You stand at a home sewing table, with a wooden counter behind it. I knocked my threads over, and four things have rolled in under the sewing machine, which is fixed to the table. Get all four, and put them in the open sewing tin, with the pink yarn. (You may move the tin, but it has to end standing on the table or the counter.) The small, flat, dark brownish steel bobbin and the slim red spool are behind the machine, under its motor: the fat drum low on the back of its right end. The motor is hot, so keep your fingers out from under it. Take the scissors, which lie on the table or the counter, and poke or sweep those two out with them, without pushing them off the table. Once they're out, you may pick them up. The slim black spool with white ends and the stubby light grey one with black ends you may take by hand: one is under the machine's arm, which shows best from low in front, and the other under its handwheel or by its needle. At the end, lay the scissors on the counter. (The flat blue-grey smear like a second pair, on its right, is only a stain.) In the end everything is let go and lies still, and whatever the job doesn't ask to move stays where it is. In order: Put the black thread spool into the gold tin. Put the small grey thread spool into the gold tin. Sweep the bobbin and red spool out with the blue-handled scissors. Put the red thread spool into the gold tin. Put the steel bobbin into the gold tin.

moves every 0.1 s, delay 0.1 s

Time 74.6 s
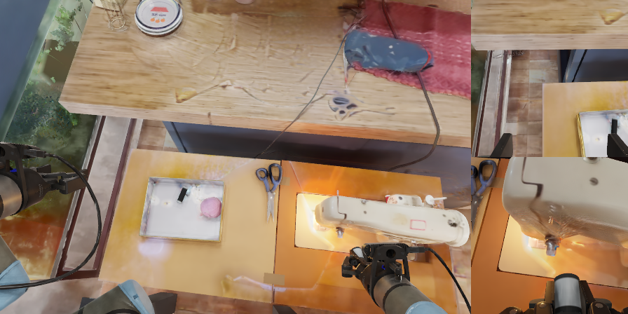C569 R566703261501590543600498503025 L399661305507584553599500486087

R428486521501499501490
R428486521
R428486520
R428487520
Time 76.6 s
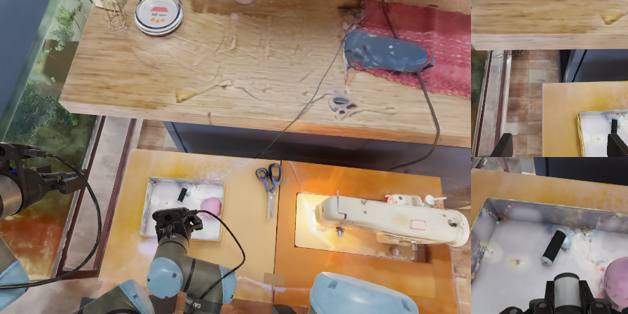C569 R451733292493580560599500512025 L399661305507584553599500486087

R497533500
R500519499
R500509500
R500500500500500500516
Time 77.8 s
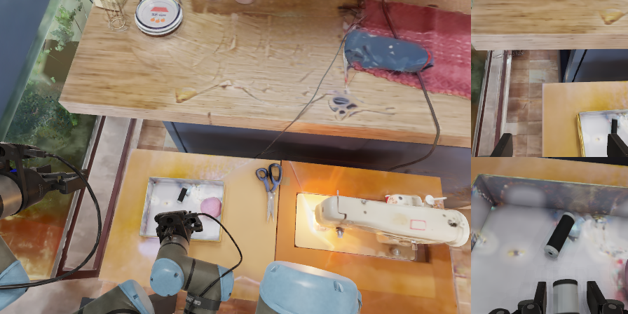C569 R450737292493579561599500511041 L399661305507584553599500486087

R514466503490499499510
R532471507482499498529
R545475511478499498520
R561481518480499497529
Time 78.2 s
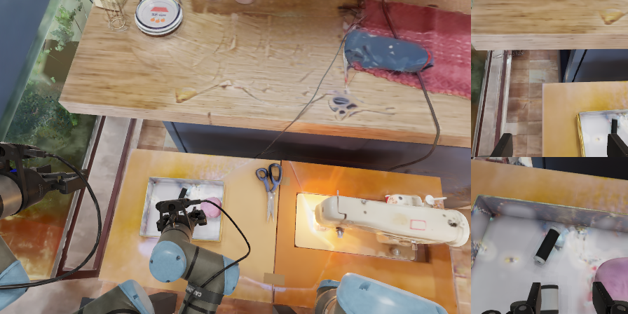C569 R460726294495590544599500512063 L399661305507584553599500486087

R566485523486499498517
R571493527493499499511
R571496529497499500500
R572502529495500499500
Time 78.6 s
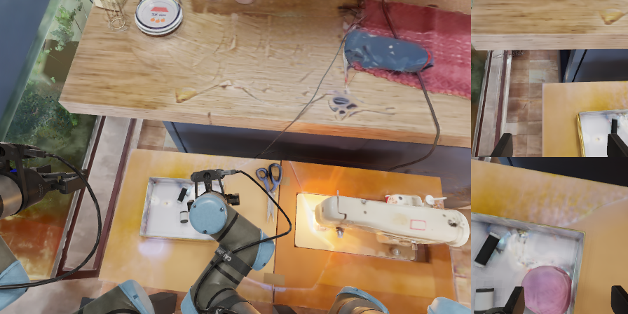C569 R485722303495594532599500514081 L399661305507584553599500486087

R573503528492501499500
R571505527488501498500
R571506526486501498500
R560508523486501498500
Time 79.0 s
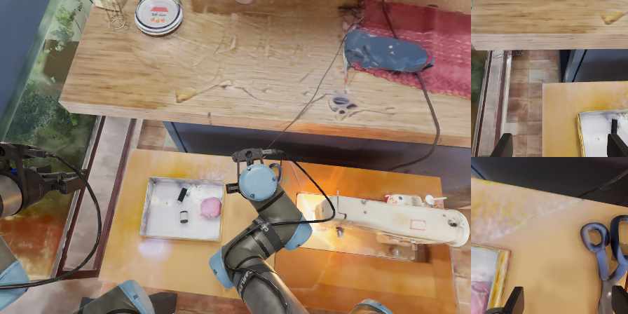C569 R508724311497597522599500513081 L399661305507584553599500486087

R549510518488501499500
R528518510493501499500
R516524505496500500500
R504518501
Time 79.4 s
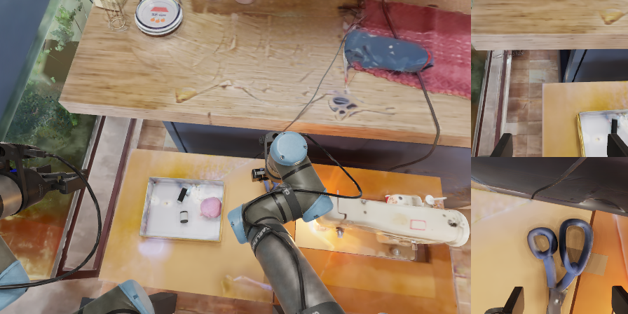C569 R524729317499600509599500511081 L399661305507584553599500486087

R502508500
hold
hold
R500512500
R500522500
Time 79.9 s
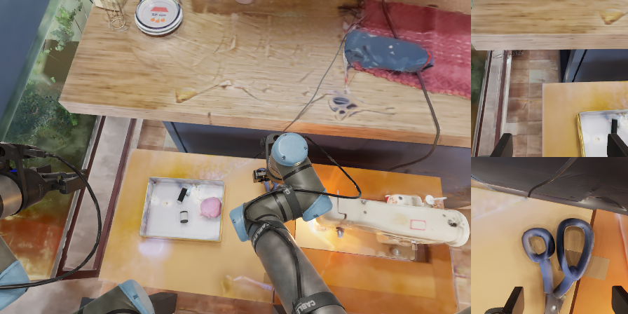C569 R524732318499600509599500512081 L399661305507584553599500486087

R500529499500499500500
R500527499
R500525499
R500523500
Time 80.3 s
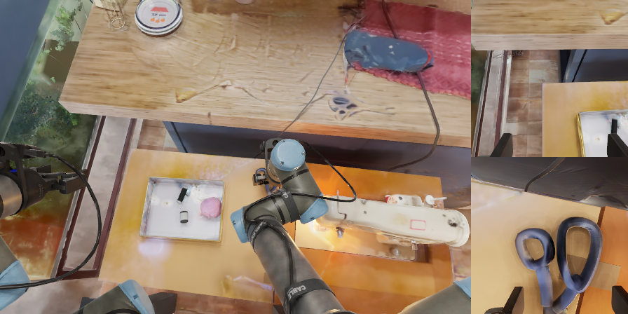C569 R524742317499600509599500513081 L399661305507584553599500486087

R500514499
R500507499
R500501499500500500460
R500500500500500500460
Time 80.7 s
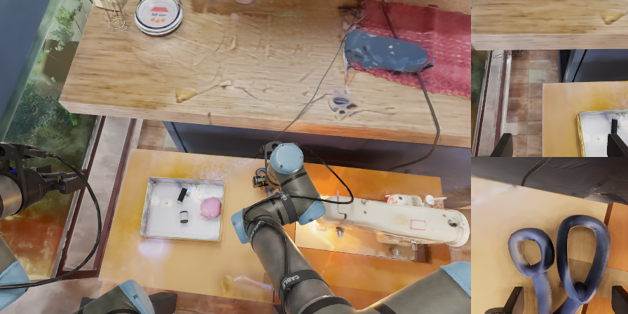C569 R525745317499600509599500513081 L399661305507584553599500486087

R500500500500500500460
R500500500500500500460
R500500500500500500460
R500500500500500500460
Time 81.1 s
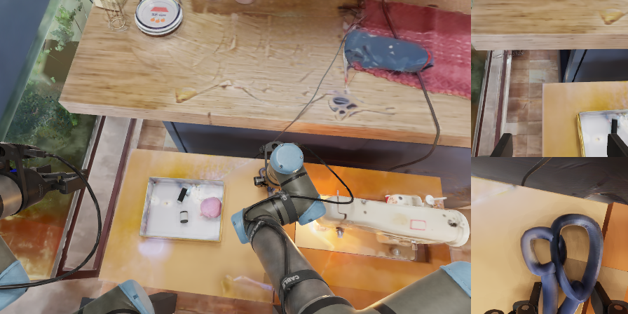C569 R525745317499600509599500513048 L399661305507584553599500486087

R500500500500500500460
R500500500500500500460
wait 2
R502488501500499500490
R504475502501498500490
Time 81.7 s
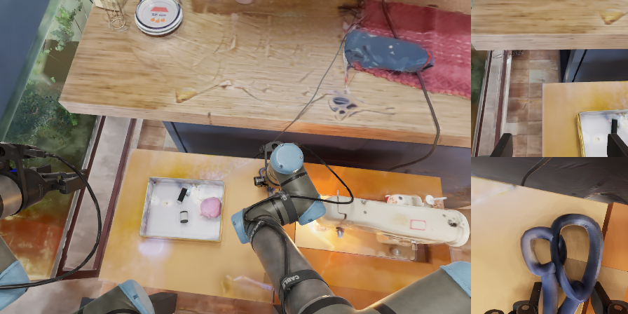C569 R525745317499600508599500513048 L399661305507584553599500486087

R517469508505491501490
R529473513508486501490
R549481519511477503490
R558485521512472505490
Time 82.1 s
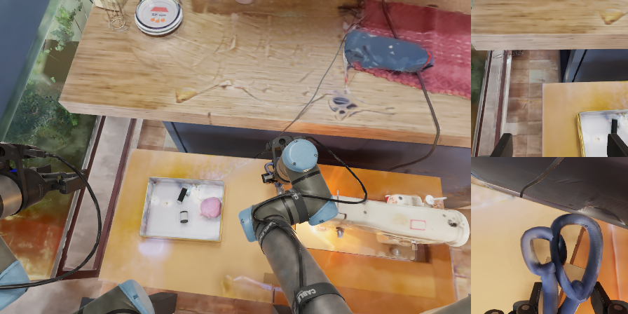C569 R534735321495599516596500529048 L399661305507584553599500486087

R567490520511468506490
R567493517509468505490
R566495514506469503490
R565497511503470502490
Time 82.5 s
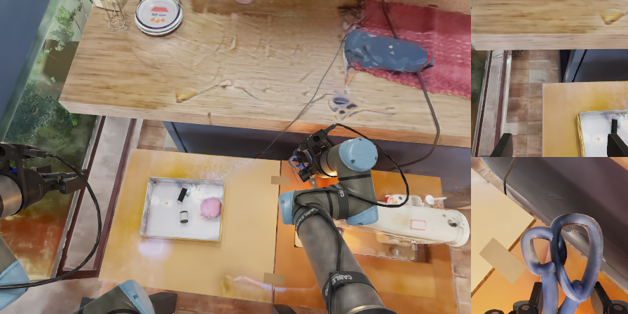C569 R558732328480595523577500564048 L399661305507584553599500486087

R564498508500470500490
R565500505499471499490
R566502503498473497490
R566504501498476497490
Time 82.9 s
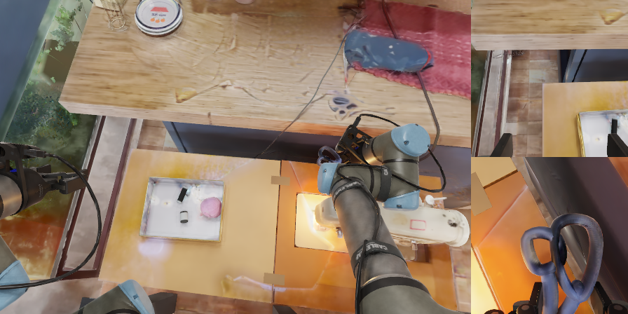C569 R582732330474596514548500588048 L399661305507584553599500486087

R561506499498486496490
R557508496498496496490
R550510494498508496490
R548511493498515496490
